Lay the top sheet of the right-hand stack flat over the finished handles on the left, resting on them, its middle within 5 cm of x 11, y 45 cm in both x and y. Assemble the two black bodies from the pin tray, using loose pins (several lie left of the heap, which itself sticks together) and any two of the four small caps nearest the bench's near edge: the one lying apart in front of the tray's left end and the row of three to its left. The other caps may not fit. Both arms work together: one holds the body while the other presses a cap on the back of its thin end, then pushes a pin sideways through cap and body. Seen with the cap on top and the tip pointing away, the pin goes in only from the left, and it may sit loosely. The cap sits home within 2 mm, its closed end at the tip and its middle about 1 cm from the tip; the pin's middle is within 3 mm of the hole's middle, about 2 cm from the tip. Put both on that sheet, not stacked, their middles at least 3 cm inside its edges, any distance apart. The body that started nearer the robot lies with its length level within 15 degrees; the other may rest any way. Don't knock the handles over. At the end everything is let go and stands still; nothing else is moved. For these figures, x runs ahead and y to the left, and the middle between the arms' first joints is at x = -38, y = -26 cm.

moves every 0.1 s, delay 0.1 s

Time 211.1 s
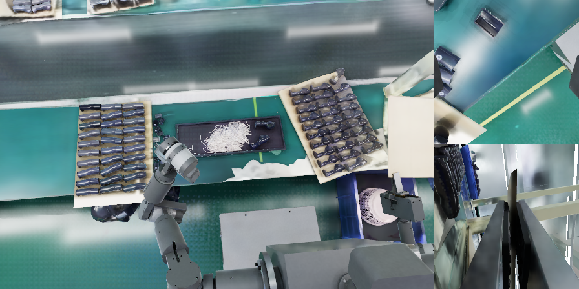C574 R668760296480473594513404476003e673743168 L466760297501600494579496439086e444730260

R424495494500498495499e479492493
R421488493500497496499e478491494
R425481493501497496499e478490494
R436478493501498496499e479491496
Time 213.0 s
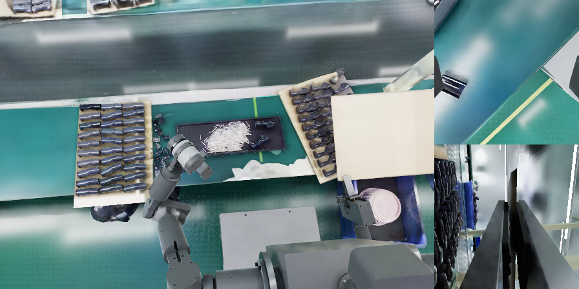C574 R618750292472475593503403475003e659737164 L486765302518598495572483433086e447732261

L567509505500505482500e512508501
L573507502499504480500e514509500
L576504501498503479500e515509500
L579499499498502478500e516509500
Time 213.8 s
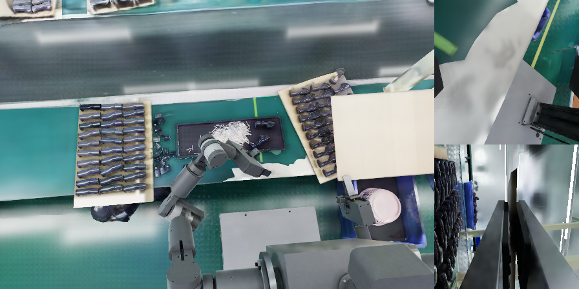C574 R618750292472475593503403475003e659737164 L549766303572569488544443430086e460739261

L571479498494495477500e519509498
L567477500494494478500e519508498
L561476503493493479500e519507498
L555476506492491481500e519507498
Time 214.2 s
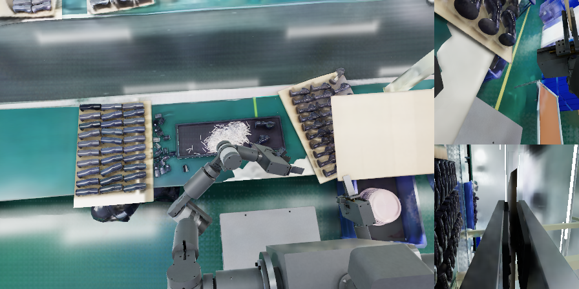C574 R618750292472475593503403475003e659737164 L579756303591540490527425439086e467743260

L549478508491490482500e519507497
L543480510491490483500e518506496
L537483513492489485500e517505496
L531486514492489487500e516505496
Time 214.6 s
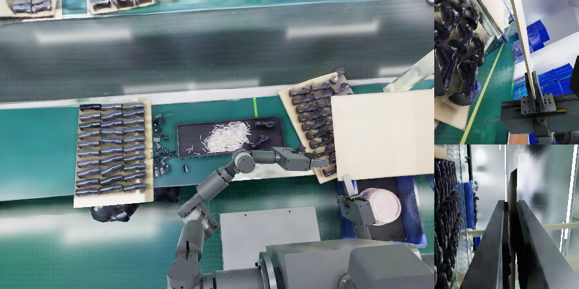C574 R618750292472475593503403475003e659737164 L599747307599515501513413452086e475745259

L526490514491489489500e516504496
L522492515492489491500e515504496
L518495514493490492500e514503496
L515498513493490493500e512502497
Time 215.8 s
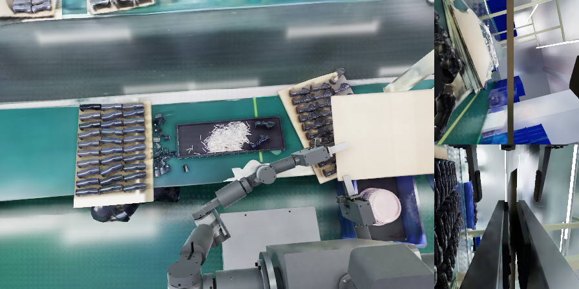C574 R618750292472475593503403475003e659737164 L616743319595494532502403475086e487748256

hold
hold
L500500500500500500460
L500500500500500500460
L500500500500500500460
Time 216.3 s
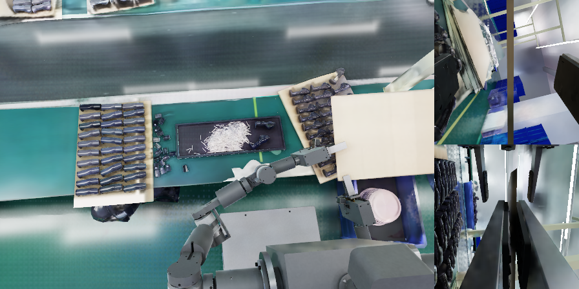C574 R618750292472475593503403475003e659737164 L616743319595494532502403475058e487748256

L500500500500500500460
L500500500500500500466
L500500500500500500482
hold
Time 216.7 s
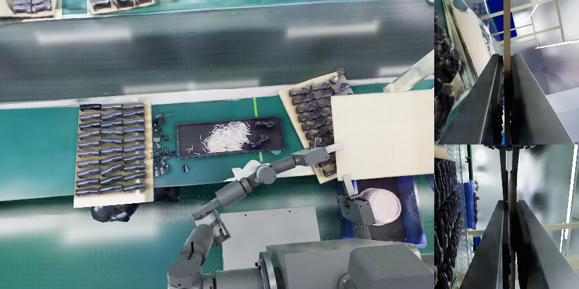C574 R618750292472475593502403475003e659737164 L616743319595493532502403475003e487748256

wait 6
R500500500500500500529
R500500500500500500529
R500500500500500500511
hold
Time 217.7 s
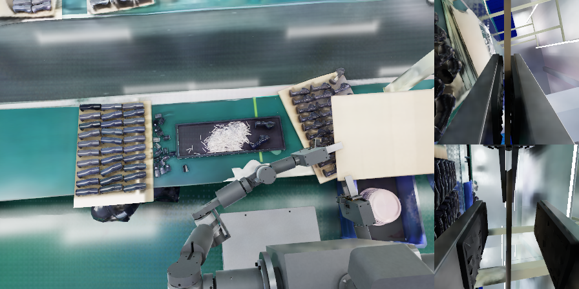C574 R618750292472475593502403475031e659737164 L616743319595493532502403474003e487748256

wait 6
R503504489e501495495
R509509469e505483486
R511510465e506481484
R506506482e503490492
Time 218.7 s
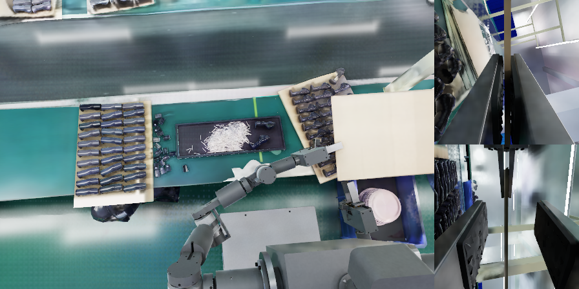C574 R621752284472475593503403474031e660734161 L616743319595493532502403474003e487748256

R501502496
hold
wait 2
L497499501498501499498e500502497
L487495502495501496498e495506493
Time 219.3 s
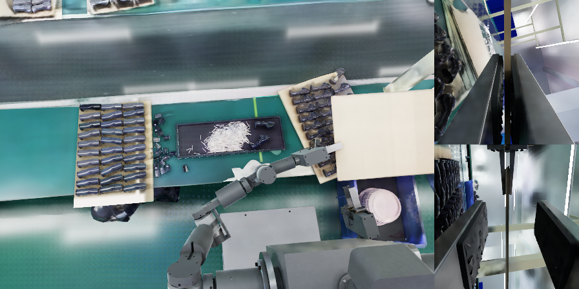C574 R622753281472475593503403474031e661731159 L615743319595493531502403475003e486748256

L473489505492502493498e488510488
L458486506490503491498e483513483
L445482506489503490498e479515478
L434482503490503490498e476516473
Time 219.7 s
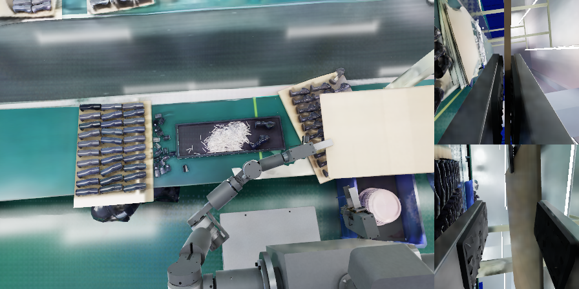C574 R622753281472475593503403475031e661731159 L602738321595487529490401487003e481752250

L426483499492502491498e475515470
L424486492494502493498e476513469
L427490486497503495498e479510469
L434493482498503498498e482508472
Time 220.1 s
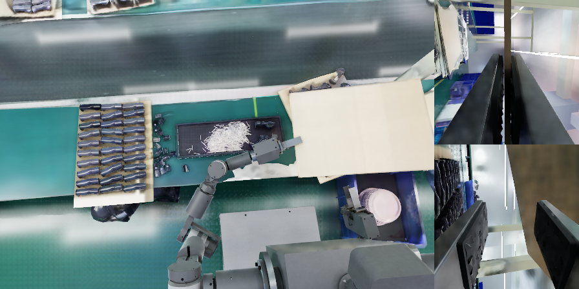C574 R622753281472475593503403475031e661731159 L571730319594479528478402499003e472758238

L446496480e484505475
L461499482500501501498e488503481
L477501488e493501489
L491501495e498500497
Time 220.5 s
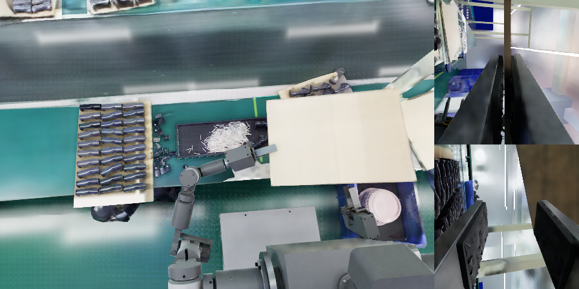C574 R622753281472475593503403475031e661731159 L551729312594479525478402501003e466760229

hold
hold
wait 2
L497500501e498500500
L486503504498497500498e497500495
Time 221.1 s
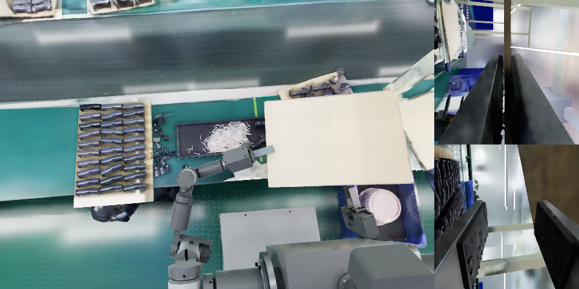C574 R622753281472475593503403475031e661731159 L549729312594479525478403501003e465761227

L472507508496494499498e496502486
L458512510495491498498e495503479
L446515510494488497498e494503473
L436518506494486498498e494502467
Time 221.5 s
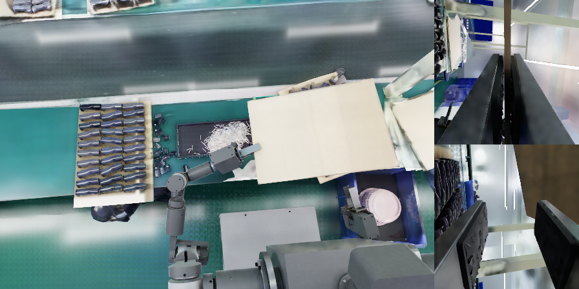C574 R622753281472475593503403475031e661731159 L535733315591478537475403504003e463761221

L427519502494484498498e493501463
L421519496493483499498e493499461
L418518489494482500498e494497459
L419515482495482502498e494494459
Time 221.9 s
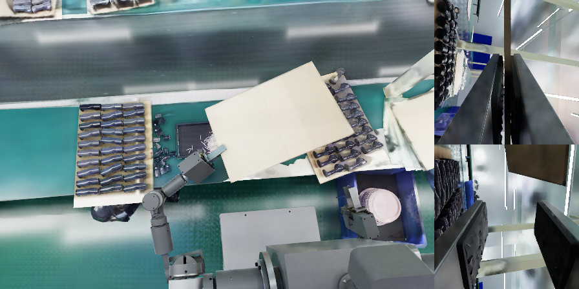C574 R622753281472475593503403475031e661731159 L503740316578481559472404507003e460761206

L421511475495483503498e495492460
L426507470496484505498e496490462
L433502468497486506498e496489465
L442497467497488506498e497488469
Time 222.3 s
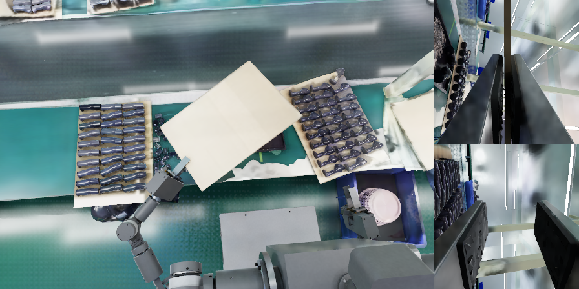C574 R622753281472475593503403475031e661731159 L470744305562489578476403506003e458758189

L451494468498489507498e498488472
L461492471499491507498e499489475
L470492476499493506498e499491481
L479493483499495504498e500493486
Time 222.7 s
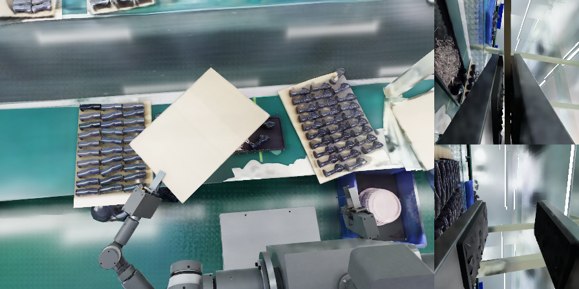C574 R622753281472475593503403475031e661731159 L450741293550496586484401505003e457754178

L489496490500497502498e500496492
L497498496e500498497
hold
hold
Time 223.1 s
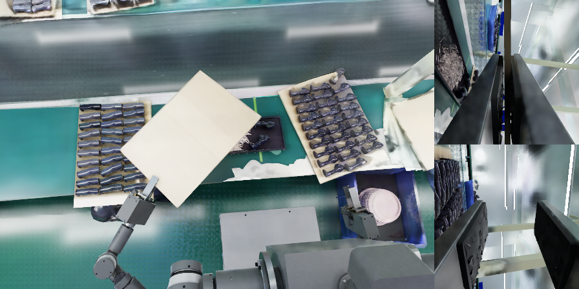C574 R622753281472475593503403475031e661731159 L446740289547498588487401505003e458752175

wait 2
L480502502502493502498e507504504
L434510502505474507498e527514514
L390524490505455509498e551522527
L381545467502448507498e562521538
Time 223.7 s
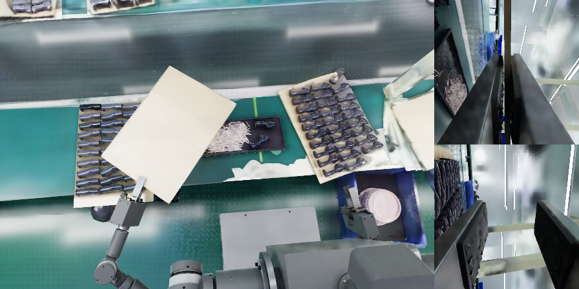C574 R622753281472475593503403475031e661731159 L427743289523496597494400498003e465755179

L407558453497454503498e558514539
L449548461496470499498e540506528
L483521484498489499498e516502513
L498504498
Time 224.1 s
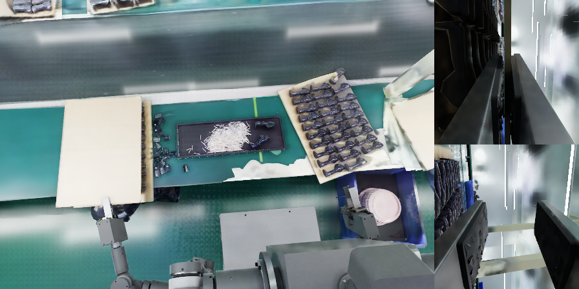C574 R622753281472475593503403475031e661731159 L394762273468500595500400500003e485761191

hold
hold
hold
L500506500e500500501
L499518500e500501503
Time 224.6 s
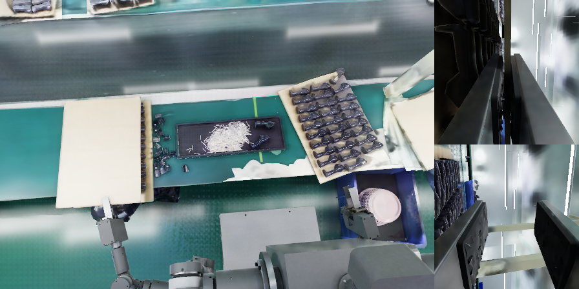C574 R622753281472475593503403475031e661731159 L394763273468500595500400500003e485761192

L500520500e499501504
L500510500e500500502
L500502500
hold
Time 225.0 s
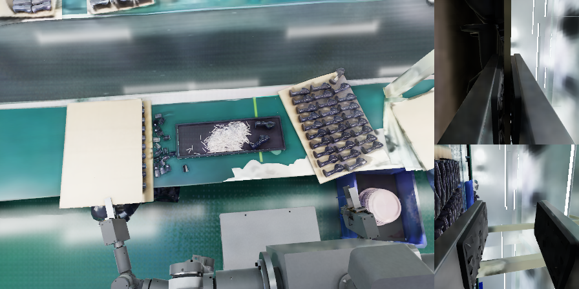C574 R622753281472475593503403475031e661731159 L394769273468500595500400499003e485761193

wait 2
L500500500500500500526
L500500500500500500526
L500500500500500500510
hold
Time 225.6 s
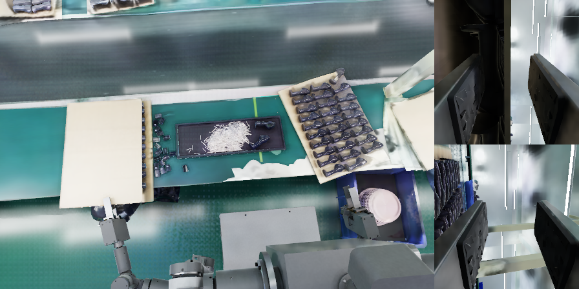C574 R622753281472475593503403475031e661731159 L394769273468500595500400499028e485761192

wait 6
L504501489e505499495
L511501469e512495485
L513500465e514494483
L507500481e508497491
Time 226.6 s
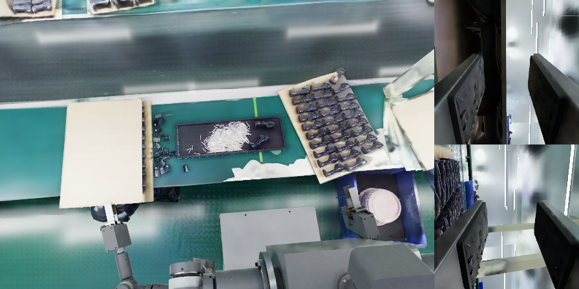C574 R622753281472475593503403475031e661731159 L396768266468499595500400499028e487760190

L501500496
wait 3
Le499500499
L498497499498502501500e494500496
L496494498496505503500e486499491
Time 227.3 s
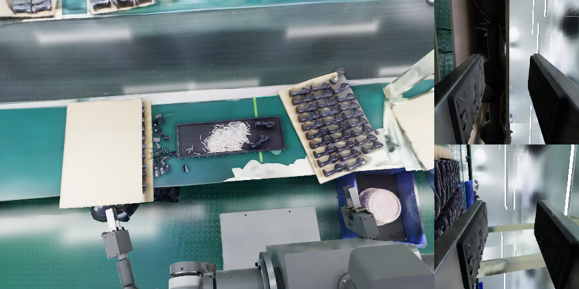C574 R622753281472475593503403475031e661731159 L397768263468500595500400500028e488759187

L495490497494507506500e478498486
L494488496492509507500e472496483
L493487496490511507500e465493480
L493486497488513508500e460489478
